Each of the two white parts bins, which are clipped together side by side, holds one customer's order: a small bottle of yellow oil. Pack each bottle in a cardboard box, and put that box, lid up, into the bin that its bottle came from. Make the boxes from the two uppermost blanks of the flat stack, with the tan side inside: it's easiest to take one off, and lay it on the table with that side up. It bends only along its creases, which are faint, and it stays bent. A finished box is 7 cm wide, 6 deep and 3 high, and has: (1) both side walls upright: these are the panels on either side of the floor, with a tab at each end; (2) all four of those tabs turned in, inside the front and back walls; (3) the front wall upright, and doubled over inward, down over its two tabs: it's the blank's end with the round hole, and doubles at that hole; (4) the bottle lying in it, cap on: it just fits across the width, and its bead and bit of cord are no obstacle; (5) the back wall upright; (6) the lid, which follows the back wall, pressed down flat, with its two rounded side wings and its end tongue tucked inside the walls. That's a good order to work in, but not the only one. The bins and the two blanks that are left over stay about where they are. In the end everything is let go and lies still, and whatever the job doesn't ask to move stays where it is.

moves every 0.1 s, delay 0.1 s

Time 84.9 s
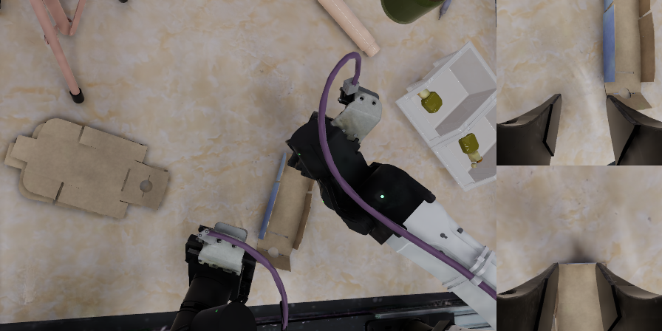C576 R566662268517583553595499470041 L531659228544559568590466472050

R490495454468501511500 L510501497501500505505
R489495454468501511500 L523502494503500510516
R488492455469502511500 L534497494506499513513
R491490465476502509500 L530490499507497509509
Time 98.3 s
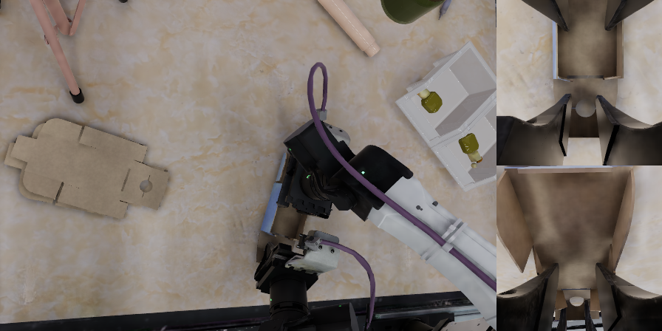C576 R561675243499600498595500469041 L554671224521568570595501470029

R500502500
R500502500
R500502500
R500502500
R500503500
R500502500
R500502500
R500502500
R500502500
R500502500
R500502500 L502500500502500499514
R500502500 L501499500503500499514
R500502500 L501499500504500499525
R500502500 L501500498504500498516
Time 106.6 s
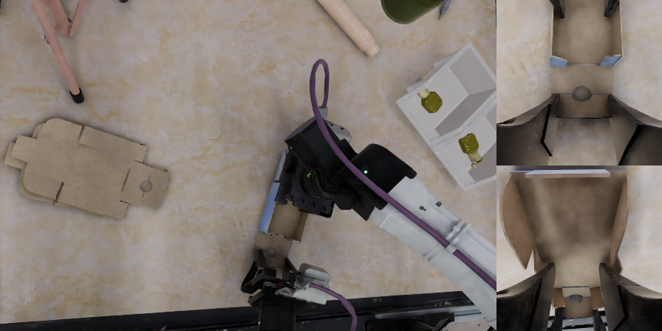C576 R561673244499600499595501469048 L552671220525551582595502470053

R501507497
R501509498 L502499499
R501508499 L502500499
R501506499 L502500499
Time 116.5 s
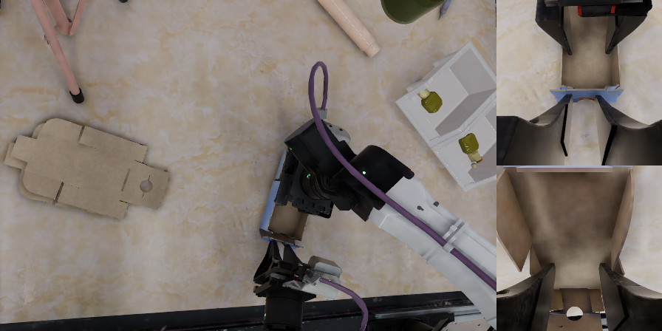C576 R561675243499600499595501469048 L554663226526545585595503469027

R501503499 L503497501
R501502499
R500502499
R501503499
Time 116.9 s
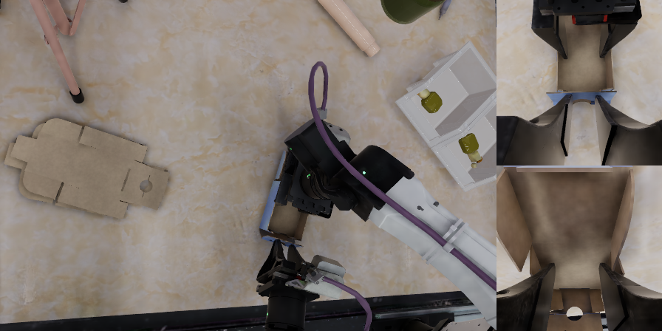C576 R561675243499600499595501469048 L555662226528545585595501468027

R501503499
R501503499
R500503499 L499506499
R500503498 L499511499
R501503499 L499514500
R501503499 L499517502
R501503499 L498515504
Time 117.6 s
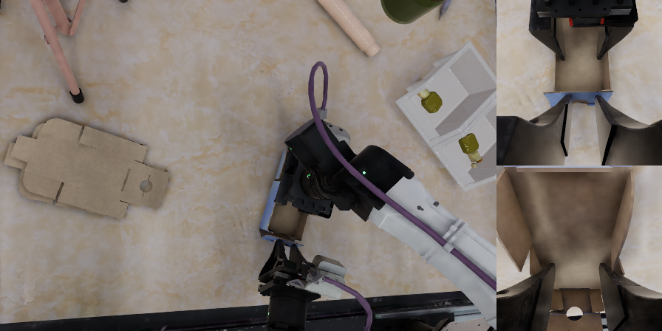C576 R561675243499600499595501469048 L556662227529544585595499468027

R500503499 L497511506
R500502499 L497507507
R501502499 L499503507
R501502499 L499503505
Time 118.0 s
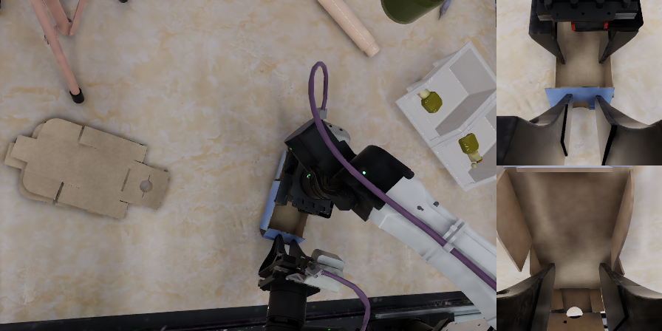C576 R561675243499600499595501469048 L556663229528544585595499469027

R501503499 L500503503
R500503499 L499505500
R500503498 L499506499
R501503499 L499506499
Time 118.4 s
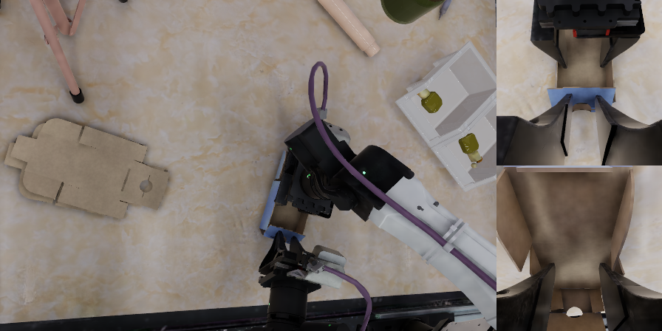C576 R561675243499600499595501469048 L556662230528545585595500468027

R501503499 L499506499
R501503499 L499505499
R500502498 L499505499
R501503499 L499505499
R501503499 L500503499
R501503499
R500503498
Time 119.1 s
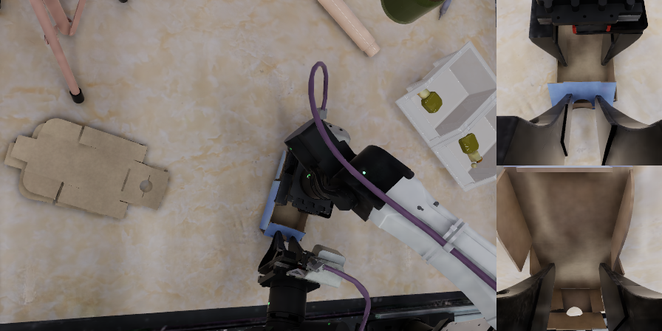C576 R561675243499600499595501469048 L556663230528545585595501468027

R501503499
R501502499
R501503499 L501500504
R500503498 L501499508
R501503499 L503498513
R501503499 L504497517
R501503499 L506496519
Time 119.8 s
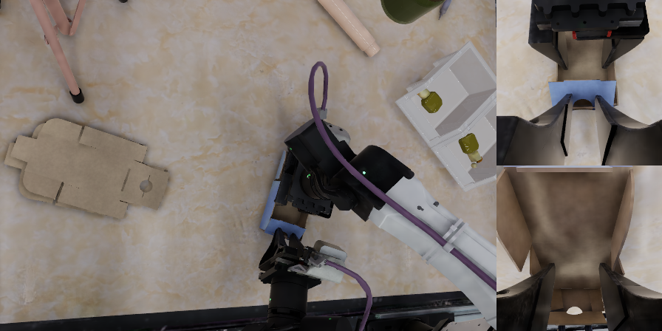C576 R561675243499600499595501469048 L556664232528546584595502468027

R500503499 L507495518
R501503498 L506495513
R501502499 L505496508
R501503499 L504497504
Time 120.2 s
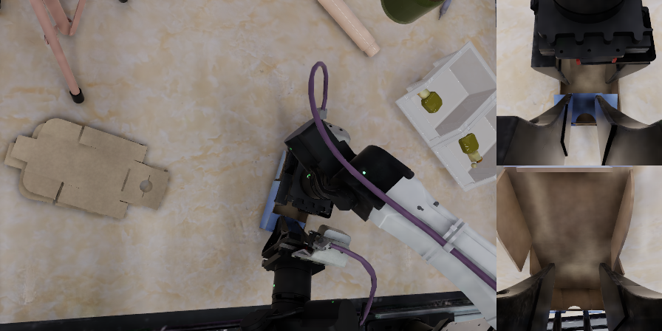C576 R561675243499600499595501469048 L557663236527547584595503469027

R501503499 L503497503
R500503498 L503497503
R500503498 L502500502
R501503499 L501503501
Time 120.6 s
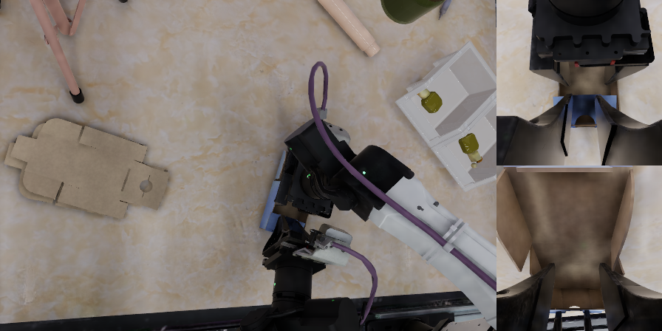C576 R561675243499600499595501469048 L557663237527547584595503468027

R501502499 L500504500
R501503499 L499506498
R501503499 L497509497
R501502499 L496512495
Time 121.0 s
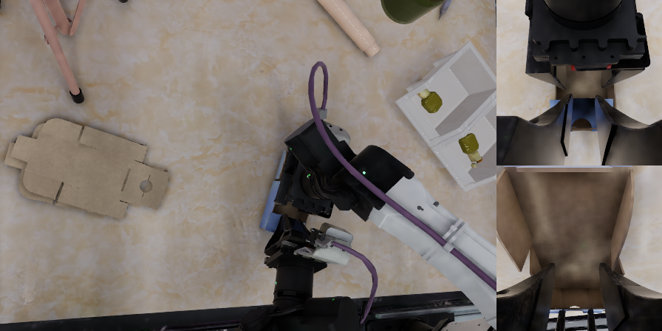C576 R561675243499600499595501469048 L559663237528545585595501468027

R501502499 L495512495
R500503498 L493511495
R501503499 L492510496
R501503499 L492510495
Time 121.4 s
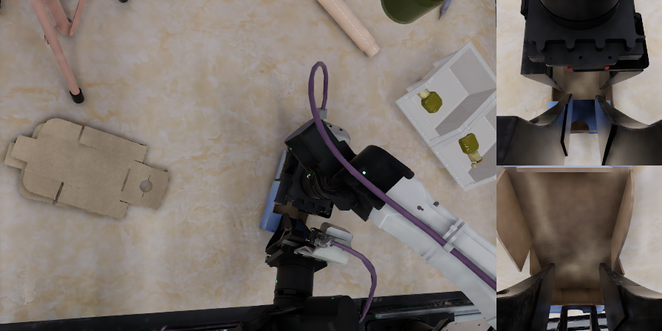C576 R561675243499600499595501469048 L559664238529545585595500468027

R501502499 L492510495
R500502498 L491509496
R500503498 L492508496
R501503499 L495505497
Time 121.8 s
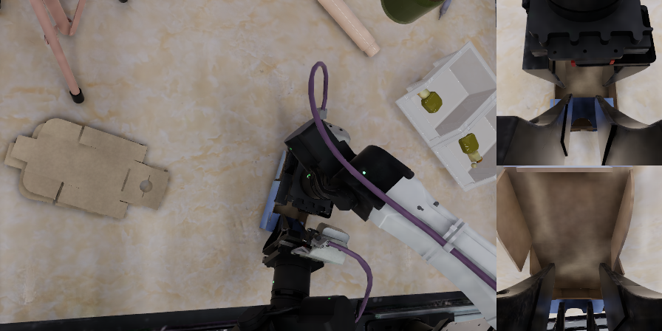C576 R561675243499600499595501469048 L558665237528545585595501468027

R501503499 L499501498
R501503499
R501503499
R501502499
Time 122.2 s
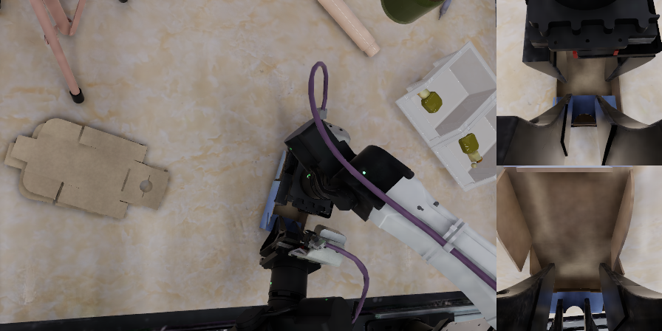C576 R561675243499600499595501469048 L557666236528546584595502467027

R501503499
R500502498
R500503499 L499494501
R501503499 L499489500
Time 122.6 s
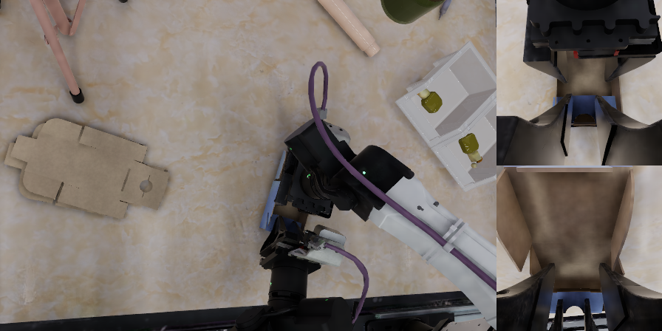C576 R561675243499600499595501469048 L557666236528546584595501468027

R501503499 L499479500
R501502499 L500468500
R500503498 L499467493
R501503499 L500470487500500498500
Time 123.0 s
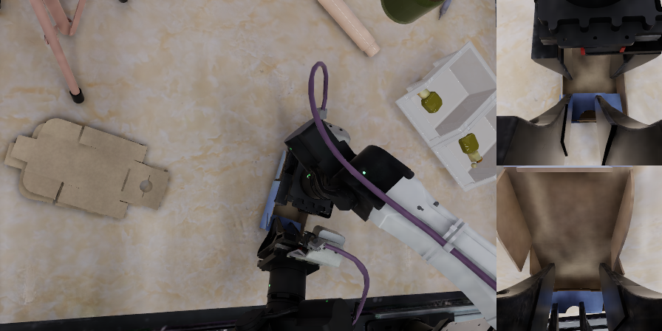C576 R561675243499600499595501469048 L556664236526547584595503468027

R501502499 L495480474498500499500
R501502499 L490487465495499500500
R500499499499500499492 L488490467495498501500
R501496499499500499492 L486493471496498501500
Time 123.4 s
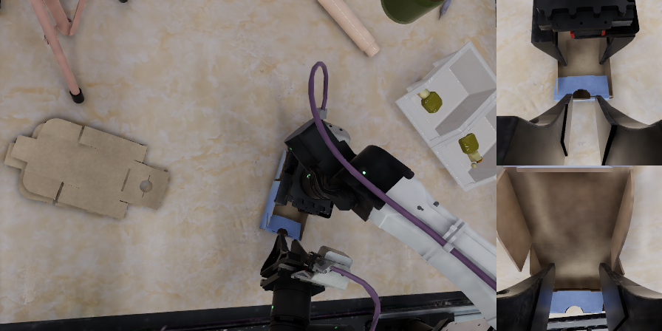C576 R561675243499600499595501469048 L556660227529548583594502466027

R501486501499501499482 L487505485497497501500
R501477503500501499488 L490515494498497500500
R500469504500501499488 L492522500499497500507
R500461504 L494525502500498501507
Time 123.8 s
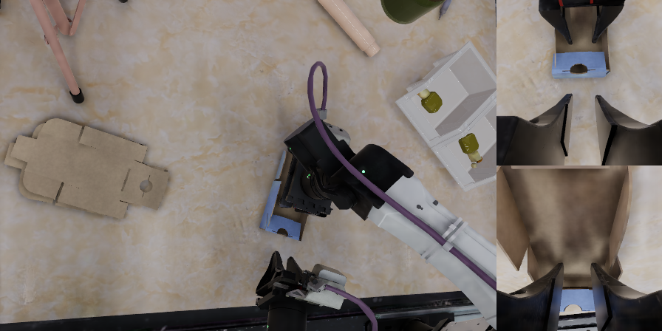C576 R561674243500600498595500469030 L553662221528551581594501467028

R500465504 L499518502501499500505
R500472496 L502511507
R500477491 L505505512501499497500
R499478491 L505504513
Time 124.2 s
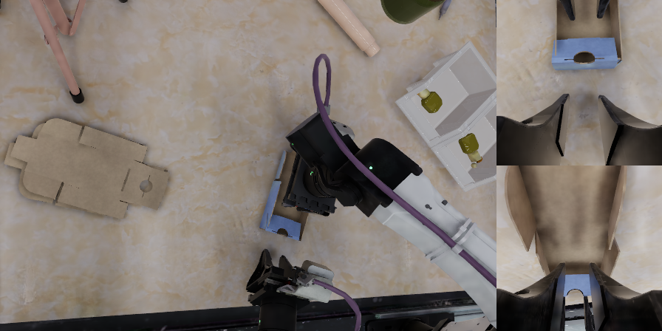C576 R561669243500600496595499469027 L552668221527552581595502468034

R498478490 L503505513
R498478489 L502504511
R499478489503501502500 L503504509
R498477490503501502500 L503504508
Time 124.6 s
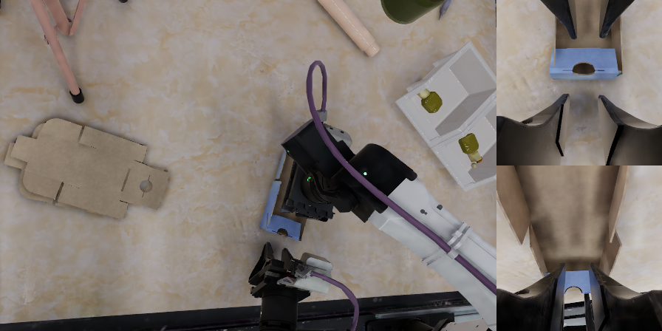C576 R560670240502600495595497470027 L553670224526550582595500470034

R497477491504501502500 L503505508499502502500
R496478493504502503500 L503505507499503502500
R497478496504502503500 L503503505499503501500
R498478499504502503500 L504501503499503501500
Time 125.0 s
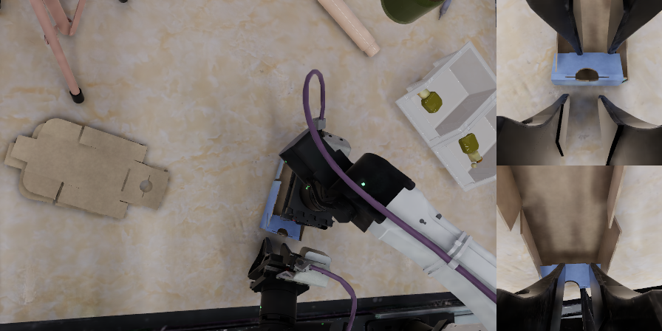C576 R560670237503600494595496470027 L553671226525550583596501471034

R497478503505502503500 L504500502499503501500
R497478502505502503500 L502501502499503502500
R497478502505501503500 L502501502499503501500
R497478503505501503500 L502501501
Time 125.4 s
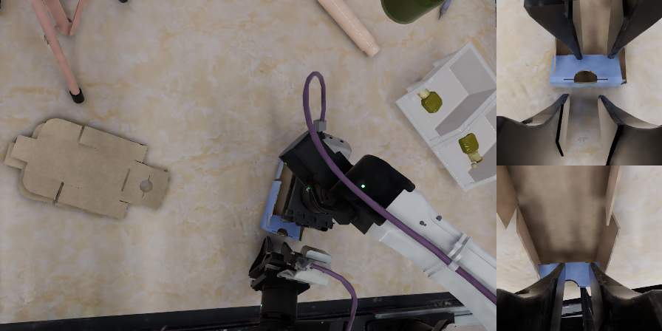C576 R560669237503600494595496470027 L554671226526550582595501470034

R498480502504501503500 L502500500
R499486502503501502500
R501493501
hold
